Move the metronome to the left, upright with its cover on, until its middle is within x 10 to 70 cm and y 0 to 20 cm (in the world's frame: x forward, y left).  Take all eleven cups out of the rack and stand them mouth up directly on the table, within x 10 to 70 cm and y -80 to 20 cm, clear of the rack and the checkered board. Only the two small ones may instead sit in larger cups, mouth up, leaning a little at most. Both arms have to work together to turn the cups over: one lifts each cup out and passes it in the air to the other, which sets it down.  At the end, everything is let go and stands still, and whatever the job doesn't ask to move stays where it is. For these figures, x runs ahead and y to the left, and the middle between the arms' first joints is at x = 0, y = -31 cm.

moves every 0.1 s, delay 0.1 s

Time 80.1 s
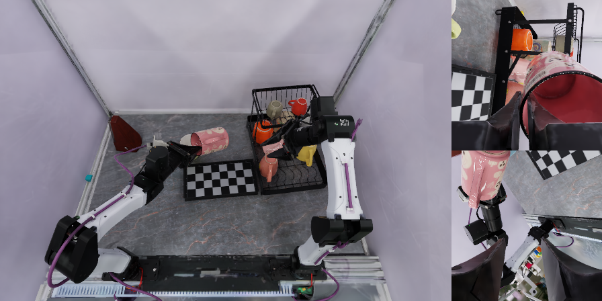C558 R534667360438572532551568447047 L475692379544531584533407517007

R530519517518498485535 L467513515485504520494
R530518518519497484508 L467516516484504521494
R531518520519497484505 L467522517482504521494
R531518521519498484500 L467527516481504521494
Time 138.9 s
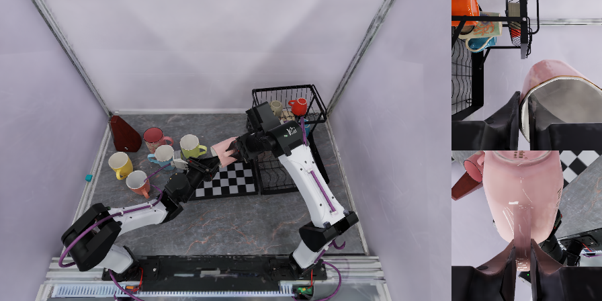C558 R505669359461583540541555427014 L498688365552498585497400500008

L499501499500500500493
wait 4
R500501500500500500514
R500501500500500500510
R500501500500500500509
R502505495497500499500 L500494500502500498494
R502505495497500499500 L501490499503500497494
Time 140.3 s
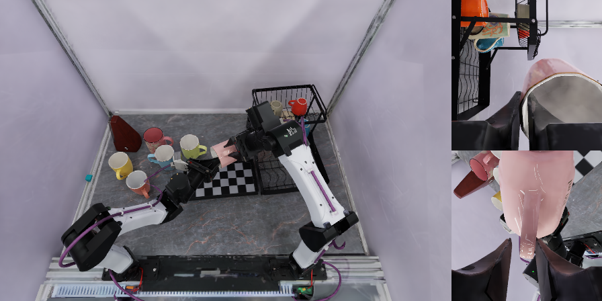C558 R504668360460581542540557428034 L498691365552502586500400503007

R502505496497500499500 L500490500503500497494
R503505496497500498500 L500491500503500497494
R502505496 L500493500
R502504497 L500495500
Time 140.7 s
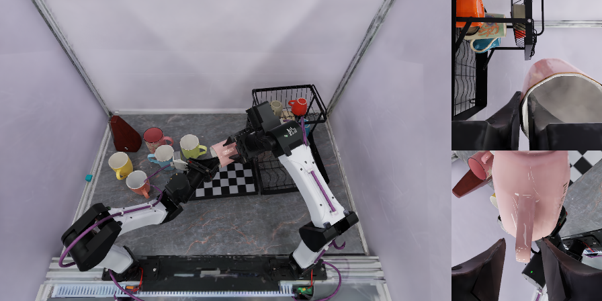C558 R504668360460582541540556428041 L498690366552500586498400501007

R509495489497500498500 L500498500
R516486480496499497500
R516483480497499497500
R519473482502497497500 L498506498498503505494
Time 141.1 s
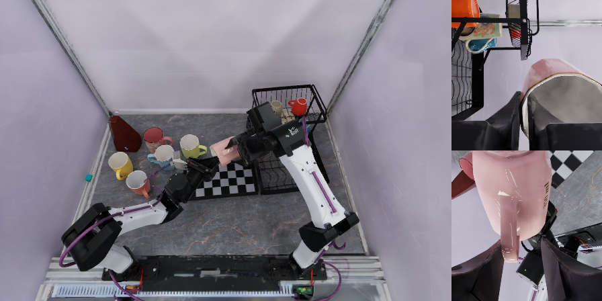C558 R506667356461584538541553426041 L498688365552498586497400499007

R524472486505495496500 L496511497498506510494
R525473490506495496500 L496513495497508512494
R532480498511493494500 L488513494497510517494
R537494504514492491500 L482510492497512519494
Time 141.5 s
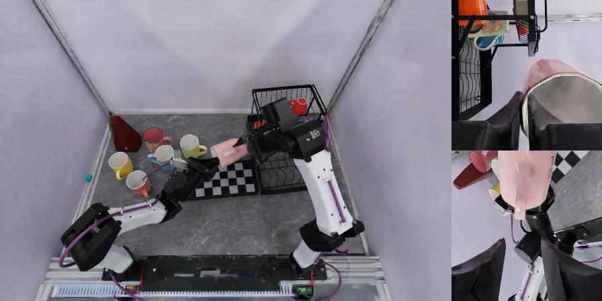C558 R512656352461581544543558431041 L497691366555503584504400501007

R532502507512493490500 L483506491498511517494
R534503511517491490500 L479504490498512519494
R532501517522489490500 L479506489498514521494
R526504520520490491500 L482506490497513519494
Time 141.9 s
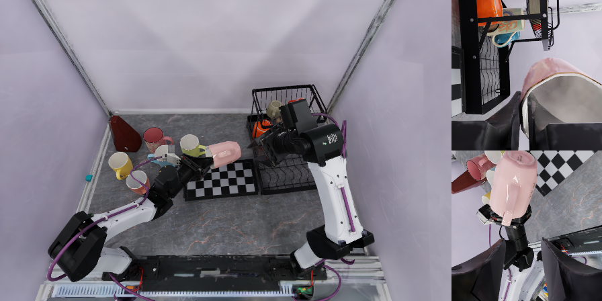C558 R524657351465581548551559438041 L490693365560512579519402501007

R528506526522490490495 L480499492499513518494
R526507530524488489495 L481492492500514518494
R522509528520489490500 L484489491500513515494
R525509531522490489500 L480487491501513516494
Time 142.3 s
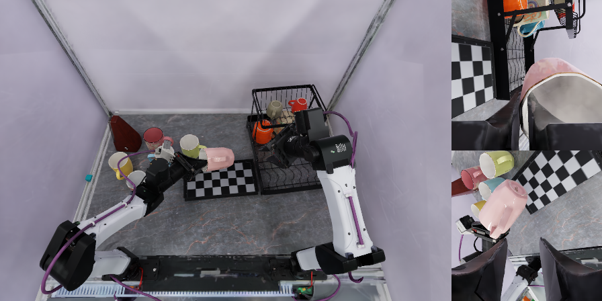C558 R534663354469577556561561449037 L483696365563525573536407500007

R524508534524488489500 L479488490500514517494
R521509530522489490500 L481491489499513516494
R524508532523489489500 L478491489499514517494
R524508534525488488500 L477492486499514518494
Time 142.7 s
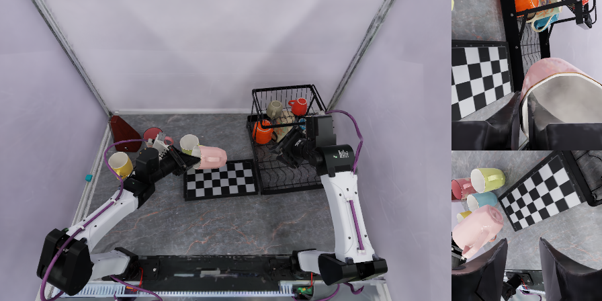C558 R542670359472572563569561461037 L476693366564533569549413495007

R521506531523489489500 L481493485498514516494
R524508533523489488500 L478492486498514517494
R524507535525488487500 L477494484497515518494
R521506532523489488500 L480496484496514516494
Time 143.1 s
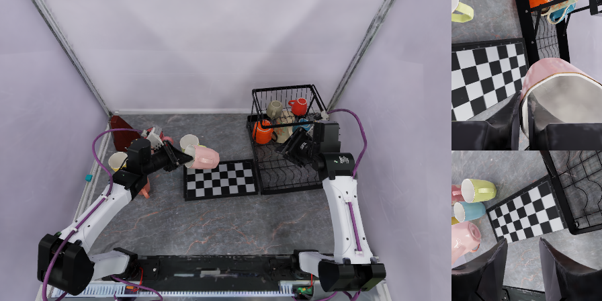C558 R549677365473565570577559475037 L468691367564542565562423489007

R524508532524489487500 L478499485496514517494
R524506534526489487500 L478505484494515518494
R522504531524490488500 L481507483492514516494
R524505532525489487500 L479506483492514517494
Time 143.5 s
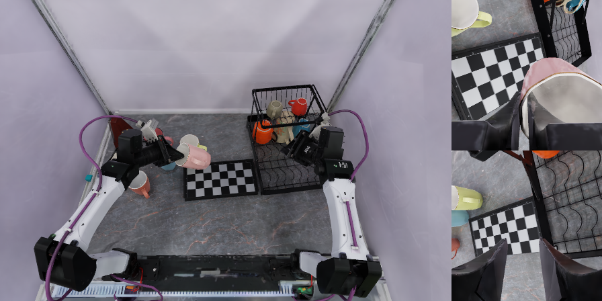C558 R557685371473558577584554489037 L461688368561550561573435481007

R525504533526488486500 L478505481492514517494
R522504530524489487500 L481504480492513515494
R524507531524489486500 L478504481492513516494
R525509533525488485500 L477506480492514517494
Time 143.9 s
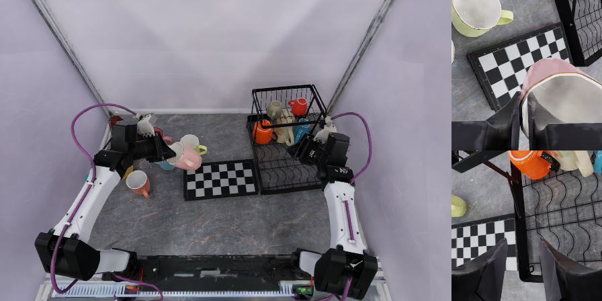C558 R564690376472548583588547503037 L454687369556560557582448474007

R523510531522490487500 L479506481492512515494
R525513531522490486500 L476509482492512516494
R525512532524489485500 L474510481492511518494
R522507528523489486500 L478509481491510516494
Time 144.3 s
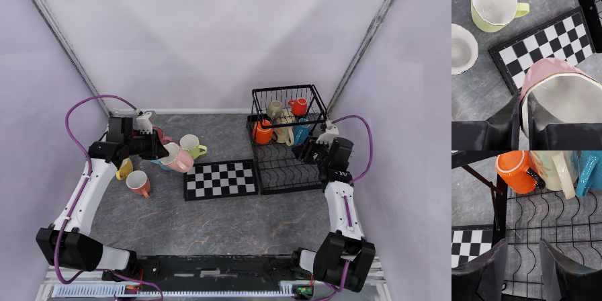C558 R571697382470539587592537515037 L448687370551567553586461466007

R525511528523489485500 L476511483492510517494
R526511528524489484500 L475514482492510518494
R523508525522490486500 L478514482492509516494
R525513525523490485500 L476518484493510519494
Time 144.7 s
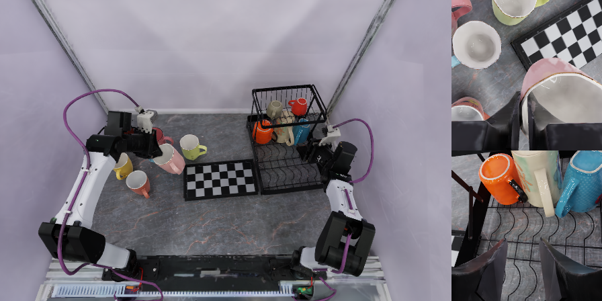C558 R579704389467529590593525527037 L441689371543574551588477459007

R525512526524489483500 L475522486494510521494
R519506521522490485500 L479518486494509517494
R517509517517492488500 L481528487494508516494
R515509513513494491500 L484538488494508516494
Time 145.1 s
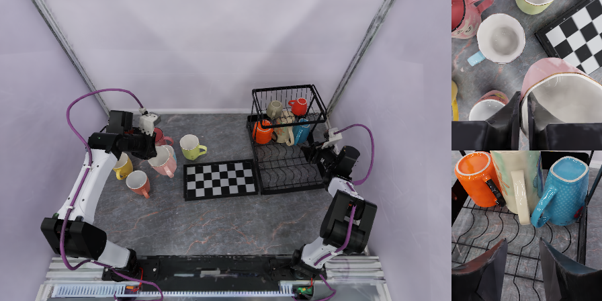C558 R586711394463520591593512536037 L435692373533580550588493453007

R513507511510495493500 L487540487493507514494
R510506508507497495500 L491545485492505510494
R506499507506498495500 L496541486493504505494
R504492506507498495500 L500541486494503502494
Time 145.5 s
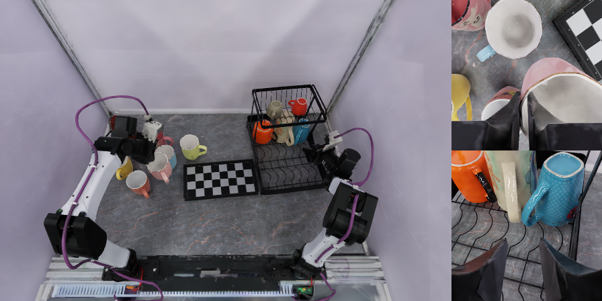C558 R588716396460517590592508539037 L431702373526584548586503449007

R504493506506498496500 L502535485494503500494
R503494506505499497500 L502527484494502500494
R504495505505499497500 L502519484494502500494
R504496505504499497500 L502516482493502500494
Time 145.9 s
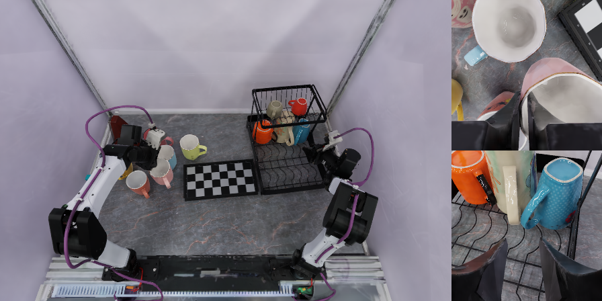C558 R588714396460515590592505540037 L431713373525584547586503449007

R503497504503499498500 L502515479491502500494
R503497503 L501515478490502500494
R502498502 L501516476490502500494
L501517476490502500494
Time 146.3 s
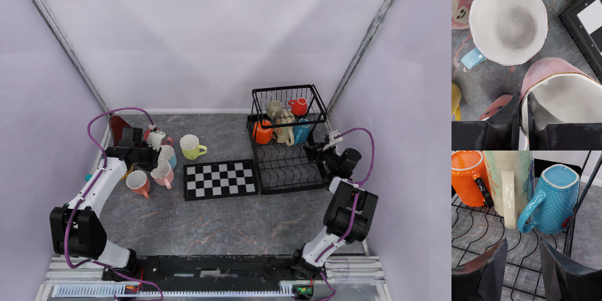C558 R589714398459513590591502541037 L431715373525584548586503449007

L501519475489502500494
L501514476490502500494
L501510478491502500494
L501509479491502500494
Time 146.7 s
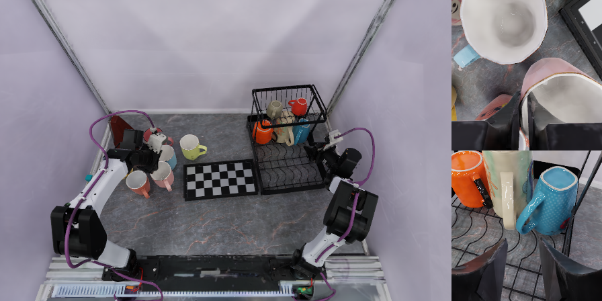C558 R589713398459513590591501541037 L431718372525585547586503449007

L501508479491502500494
L501508478490502500494
L501508478490502500494
L501508478490502500494
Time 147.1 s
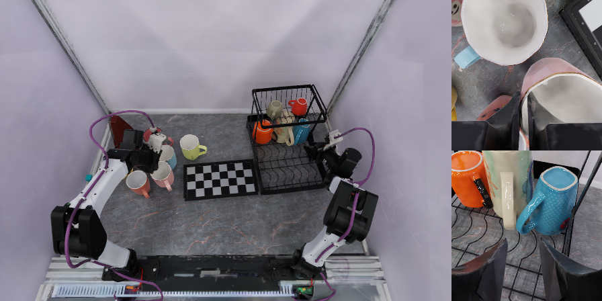C558 R589713398459513590591501541037 L431718372525585547586503449007

L501508479491502500494
L502507481492502500494
L502505484493501500494
L502502489495501499494
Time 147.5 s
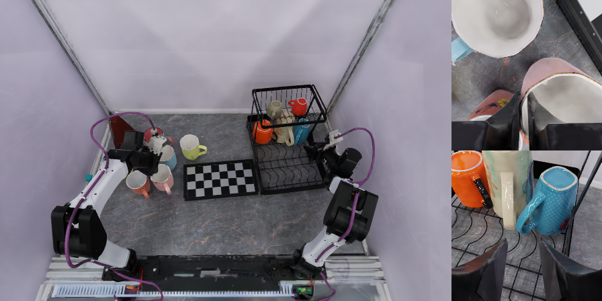C558 R589713398459513590591501541037 L431719369525587542585501448007

L501500494
L500498498
L500497501
L499497502
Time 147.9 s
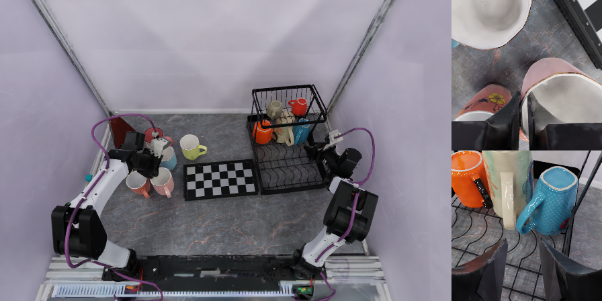C558 R589713398459513590591501541037 L431720366526589538585498447007

L499497503
L499497503
L499497503
L500497503
L500497503
L500497503
L500497503
L500497503
L500497503
L500497502
L500497502
R503498508503507500500 L501501504503500500494
R506497516506513500500 L501505506503500500494
R504500522508517501500 L501508505
R500503523509518502500 L500513502
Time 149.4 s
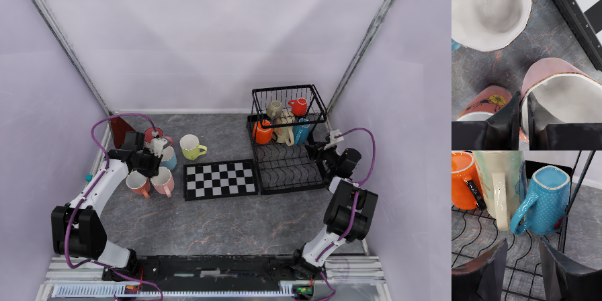C558 R591714400465512593593501536037 L432720367526588540585499447007

R495506521508517503500 L500516498
R496506519507517503500 L499518494
R497503515506514502500 L499516494497500501494
R495503511505510502500 L499513495
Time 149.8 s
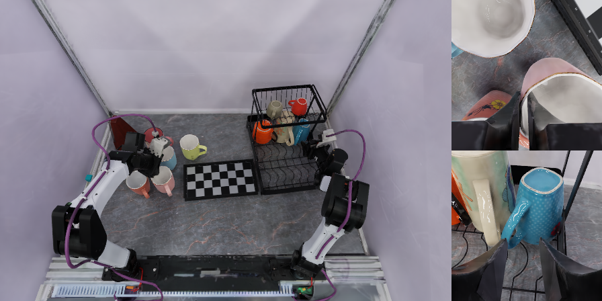C558 R590718407477508597597501523037 L432721368526587541585500447007

R496500506504507501500 L499511496498500501514
R498498502504504501500 L499511496498500501507
R498496500503503501500 L498511496498499501506
R498496499503502500500 L498512494497499501500
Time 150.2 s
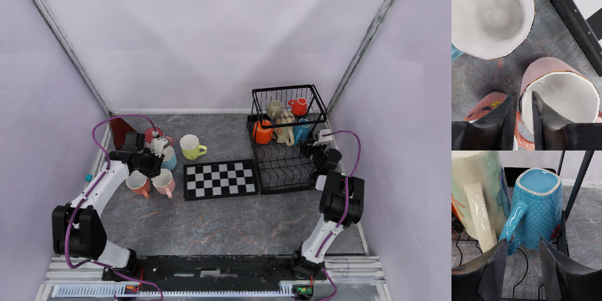C558 R589720409483507598599501517037 L432721369527586542585500447016

R497497499 L497512492496499501500
R496497499 L497509494496499501500
R496498499 L498505496
R496499505 L498504498498500501512
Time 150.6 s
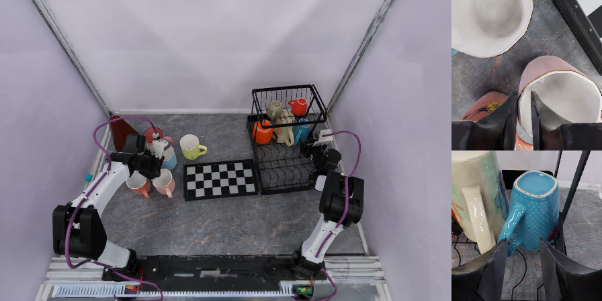C558 R590719409484505599599501516037 L432723368527587541585499447014

R497501512 L499503498498500501512
R498501517 L498493493496499501510
R499498521 L499483487493499501500
R500493518 L500468488494498498500
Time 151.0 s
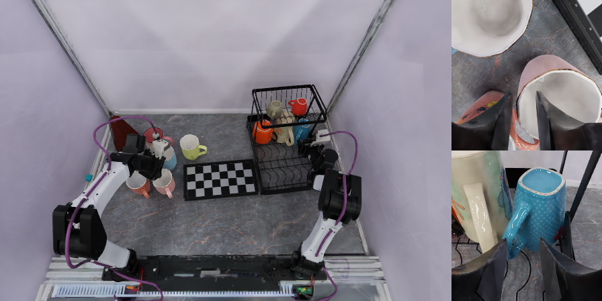C558 R588721411484505599599501516037 L432723367527588540585498447026

R501492514 L503453494496497496500
R501496509 L505448496498496494500
R501499507 L510447496499494488500
R501499506 L513448496500492483500
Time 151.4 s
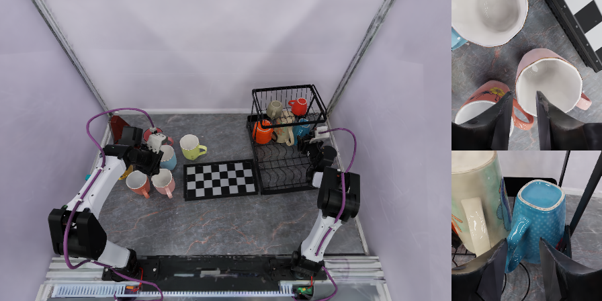C558 R588719414485503599599500515037 L433712367528588539586496448026

R501500505 L512455496500491482500
R501500505499500501510 L515456497500490479500
R501502505500500500510 L519457498501488476500
R500503504500501500515 L523460497501487473522
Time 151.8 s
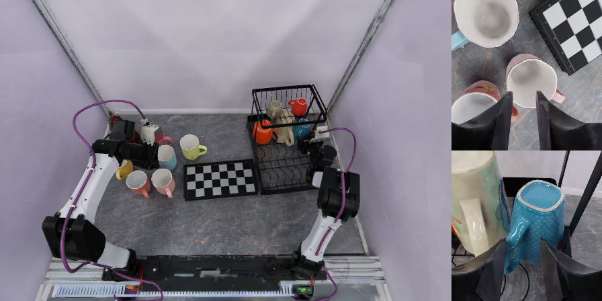C558 R588719415485503599599500515042 L435701367537583542588483456026

R498505502499503500509 L525461498501486472522
R496503501500504500511 L527463500503486471516
R495502499500504500506 L528470501502486470500
R494502498500503500507 L528477500501486470500
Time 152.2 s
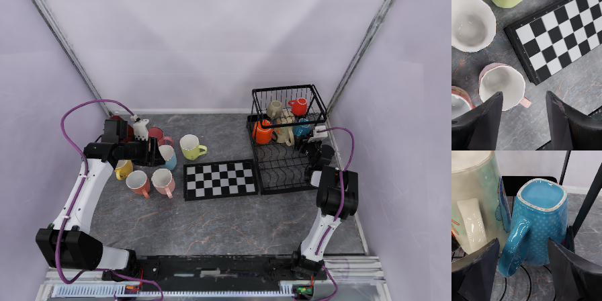C558 R587721416487504599599501513057 L441693365549573548587463468048

R492502496 L529477502502486470500
R492503495 L530476503503486470500
R493502495 L530475504504486469500
R496503494501501500500 L532474504505487469500
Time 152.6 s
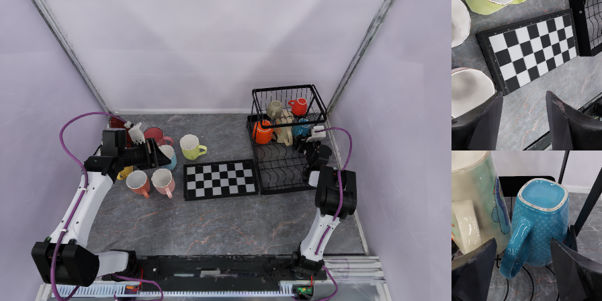C558 R587721416490504599600501510061 L448691363557561555579441483048

R498505493502502500500 L532474505505487469500
R498510492502503500500 L532474505506486469500
R499515492 L531473506506485469500
R499517492500503500500 L528474506506484470500
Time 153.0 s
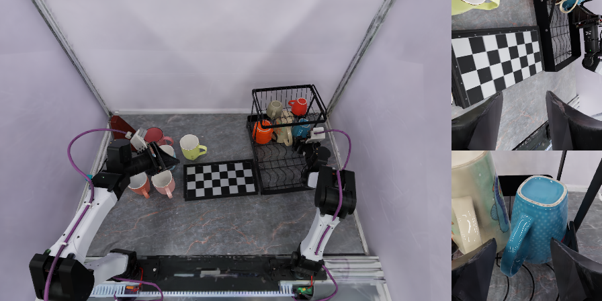C558 R587722415493503600600500507061 L457691361563545563563423492048

R500517492 L525472508506483470500
R501511493499503500494 L523472509507482470500
R502506495500502500494 L522472509507481469500
R505503496500503500488 L521472508507480469500
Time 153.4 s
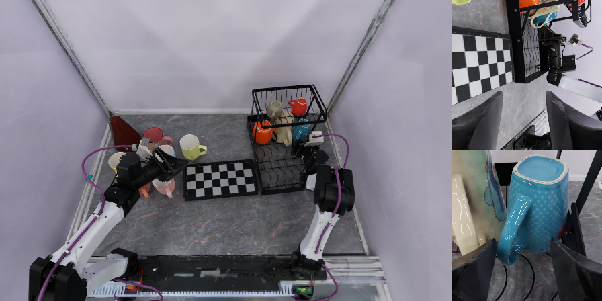C558 R587727414495505600600501504059 L466691359564530571543410500048

R507502497500503500492 L519471508507480468500
R510502497500504500487 L516468508507480468500
R513502497501505499491 L514467508508479468500
R513502497501506499488 L511475508506483474500
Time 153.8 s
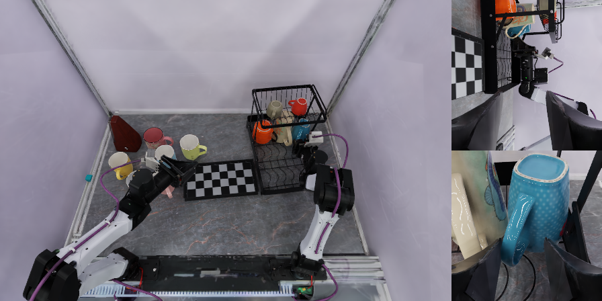C558 R587727414496505600600502504045 L475689357560515579520402504048

R513501498501505499493 L508484506504487481500
R513500498501505499495 L503489506503491487500
R512499498501504499500 L502490505503493491500
R514498498501505499500 L502491504503496494500
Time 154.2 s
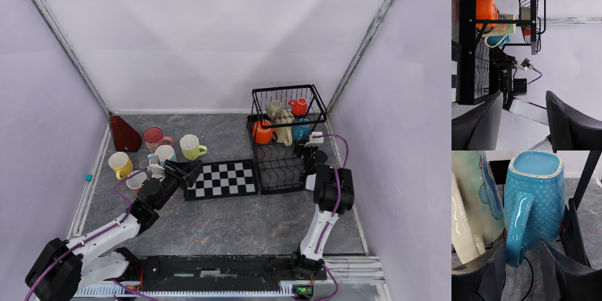C558 R588728414498505600600502502036 L479688358553506584505400504048

R515498498501506499500 L500493503502497496500
R516498498501507499500 L499493503502497497500
R516498498501508499500 L499494503502497497500
R512498498501507498500 L499494503502498497500
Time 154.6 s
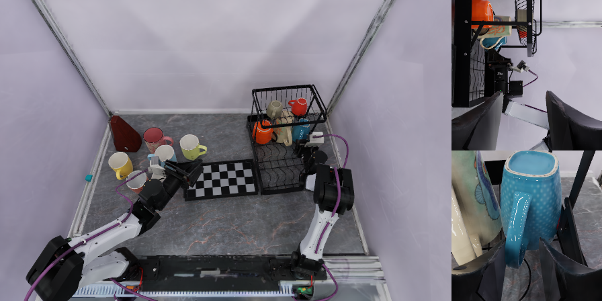C558 R589728414500505600600502499036 L480687358552504585502400503048

R507498497501507498500 L500494502502498497500
R502498497501505499500 L500495502502499498500
R500498497501503499500 L500498501
R500498496
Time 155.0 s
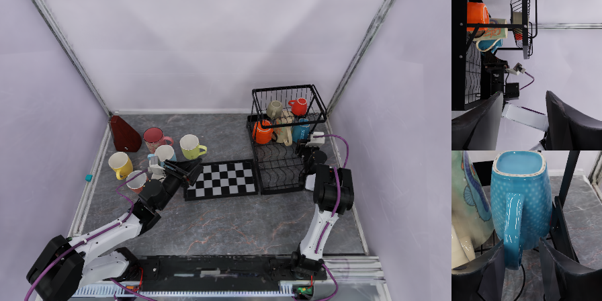C558 R591728414506505600600502494036 L480686358551502586500400502048

R500498496
R500498496
R500498496
R500498496
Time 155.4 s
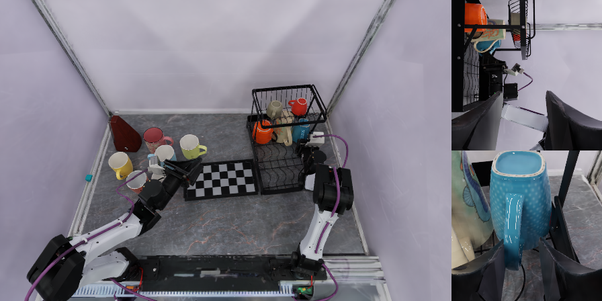C558 R591728414507505600600501493036 L480686358551501586500400501048

R500498497
R500496498
R501495499
R501496500
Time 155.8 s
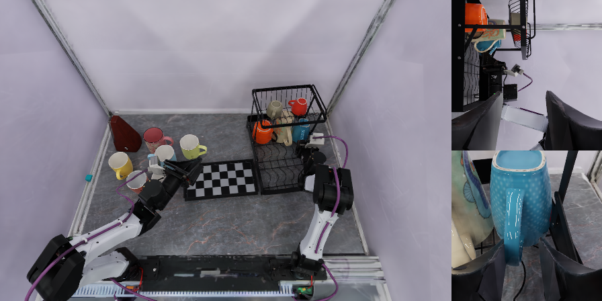C558 R591729413507505600600501493036 L480686358551501586500400501048

R501496500
R501497500
R501497500
R500497500
R500497500
R501497500
R500497500
R500497500
R500497500
R500498500
